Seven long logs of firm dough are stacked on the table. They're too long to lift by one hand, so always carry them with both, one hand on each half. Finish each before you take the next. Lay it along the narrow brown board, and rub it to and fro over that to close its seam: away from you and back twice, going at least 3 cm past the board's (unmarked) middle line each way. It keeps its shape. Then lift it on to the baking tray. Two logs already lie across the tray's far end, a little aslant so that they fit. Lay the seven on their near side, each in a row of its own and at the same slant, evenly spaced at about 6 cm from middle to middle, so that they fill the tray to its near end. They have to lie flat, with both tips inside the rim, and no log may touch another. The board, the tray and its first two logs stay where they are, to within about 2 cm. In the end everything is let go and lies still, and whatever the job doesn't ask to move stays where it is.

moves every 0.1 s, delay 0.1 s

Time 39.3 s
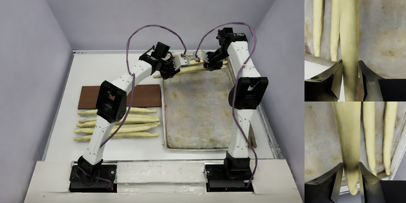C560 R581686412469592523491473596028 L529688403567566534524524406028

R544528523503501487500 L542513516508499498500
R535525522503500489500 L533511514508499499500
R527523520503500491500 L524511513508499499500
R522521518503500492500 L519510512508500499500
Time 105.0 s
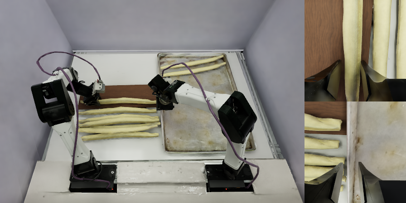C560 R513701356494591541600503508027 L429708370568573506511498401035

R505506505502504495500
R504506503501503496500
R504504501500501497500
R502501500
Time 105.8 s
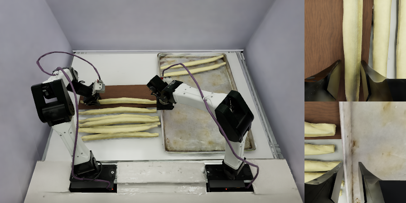C560 R514702357500591543600499504027 L429708370568573506511498401035

R495502500
R491503501
R492507501
R495511499
R499515499
R499518500
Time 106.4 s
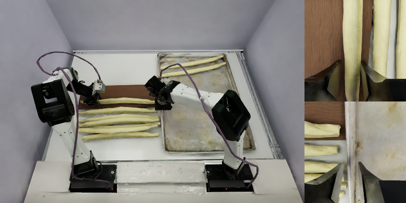C560 R512703357500591542600498505027 L429708370568573506511498401035

R500521500
R501524498
R502520497
R501515498
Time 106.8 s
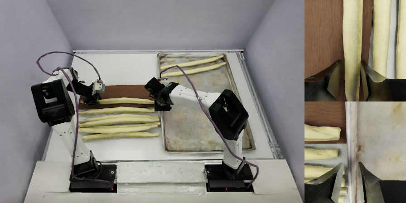C560 R512707357499591542600498505027 L429708370568573506511498401035

R501510498500501501479
R501509498500500500479
R502509497500500500485
R505509497
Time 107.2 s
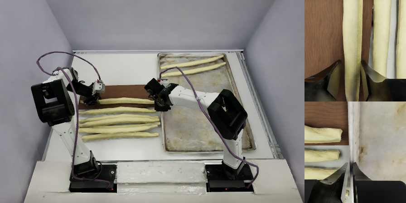C560 R511708358499590543600499504009 L429708370568573506511498401035

R504509497
R504509497
R506509499
R508509501
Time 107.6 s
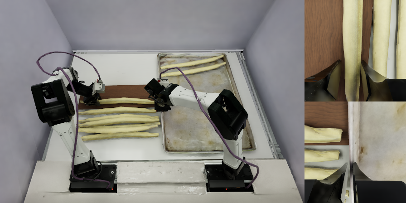C560 R511708358498590543600500505009 L429708370568573506511498401035

R509509504
R510509506
R509509504
R511509507
R512509509
R512509509
R512509509
R512509507
R511509506
R511509505
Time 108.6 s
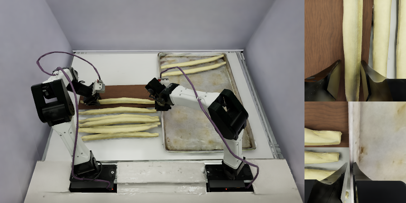C560 R511708359498590544600500505009 L429708370568573506511498401035

R511509505
R511509505
R510509504
R510509502498500498500
R508509499498500497500
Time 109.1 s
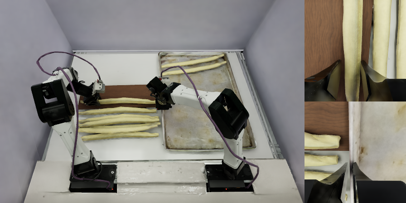C560 R512708361496590544600501505009 L429708370568573506511498401035

R508509497497500497500
R508509497497500497500
R508509497497500497500
R508509497497500497500
R508509497497500497500
R508509497497500497500
R508509497497500497500
R508509497497500497500
R508509497497500497500
R508509497497500497517
R508509497497500497517
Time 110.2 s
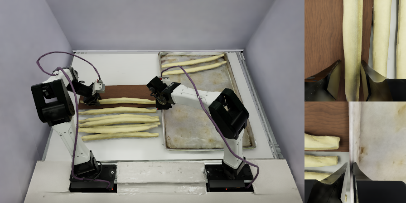C560 R512708361496589544600502505010 L429708370568573506511498401035

R507508497497500497515
R500500497
R499495496
R499495497
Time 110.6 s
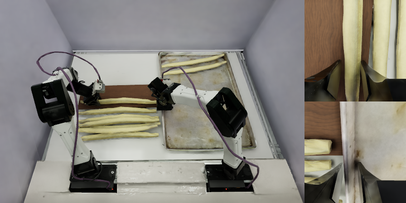C560 R514712361499591542600499505026 L429708370568573506511498401035

R499495497
R499484497
R500473498
R500459499
R498447502
R495447504505496503520
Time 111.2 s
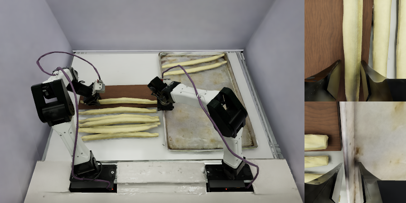C560 R516709359502592539600496505026 L429708370568573506511498401035

R495450505508491504520
R490457506510484505515
R485464508511479506500
R478471510512476506500
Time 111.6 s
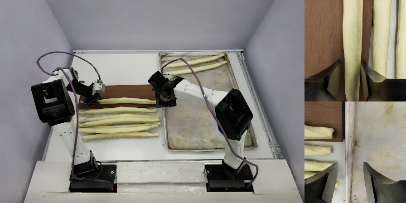C560 R516700360499591541599495513046 L429708370568573506511498401035

R470475511512474508500
R463477512512472510500
R458477512512471511500
R457478512512471513500
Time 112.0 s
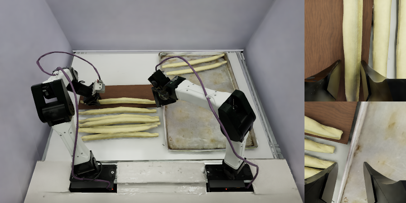C560 R513697362490589545594493533046 L429708370568573506511498401035

R456478511512470513500
R456480511511470514500
R455481511511470514500
R455483511511470515500
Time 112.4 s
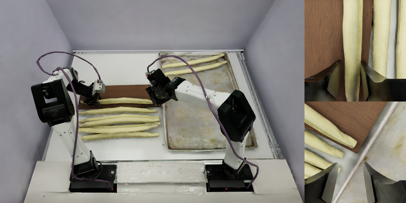C560 R506696364475586545583495555046 L429708370568573506511498401035

R456486511510470515500
R457489511509470515500
R457493511509470515500
R457496511508470515500
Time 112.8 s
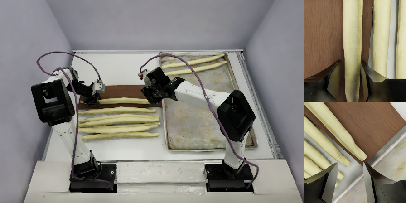C560 R498694366457580541566497575046 L429708370568573506511498401035

R458495513508470516500
R459492513507471516500
R460486514507473517500
R461480514508477517500
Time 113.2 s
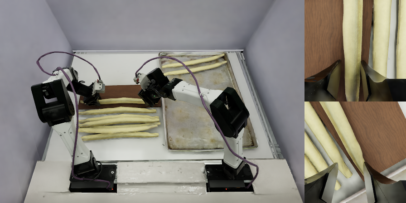C560 R493700366445578530547500588046 L429708370568573506511498401035

R463477512508479517500
R466478511507481516500
R468480511506482516500
R471482511505483515500
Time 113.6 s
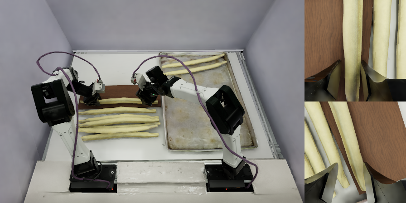C560 R487700368436574521532501595046 L429708370568573506511498401035

R474482509505487514500
R477481507505485514500
R479481505505483515500
R480481506505482515500
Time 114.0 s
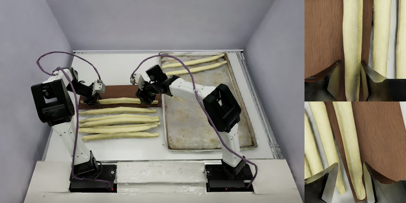C560 R485701369431571514522502598046 L429708370568573506511498401035

R482482506504483514500
R483482505504487513500
R483481503503490512500
R484482502503493510500
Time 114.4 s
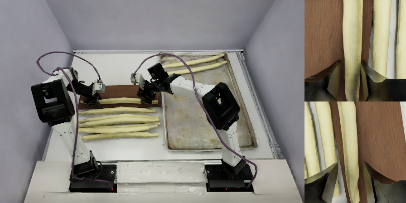C560 R484701370426567508511501599046 L429708370568573506511498401035

R485482502502494509500
R485483503502495509500
R485483503502495509500
R487485503502496508500
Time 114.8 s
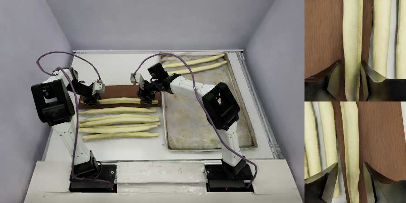C560 R483699369425565506509501600046 L429708370568573506511498401035

R490489503502497506500
R494493503502498504500
R497497502
hold
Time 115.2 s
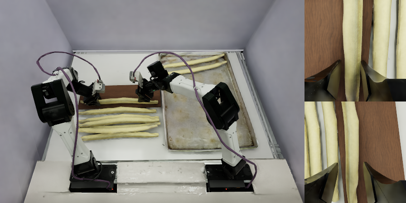C560 R480696370421561504505500600046 L429708370568573506511498401035

hold
R501502501
R502502500
R502502500
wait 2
R501506500 L500499500
R501511500 L500499500500501500500
R501517500 L500499501
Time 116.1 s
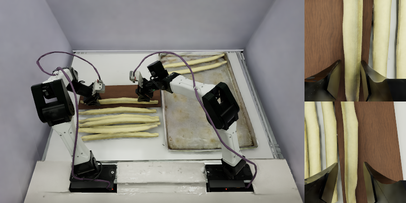C560 R480696370420560504505499600046 L429708370568573506511498401035

R502521499 L499498501
R503524498 L499499501501502500500
R504520496
R504518497498501499494
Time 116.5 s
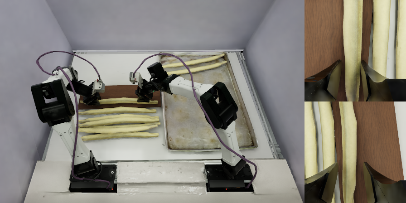C560 R479699371420559505505499600046 L429707370568573506511498401035

R504516497499501499494 L500501501
R504517497499501499495
R504519496 L500501500
R504518496498501498500
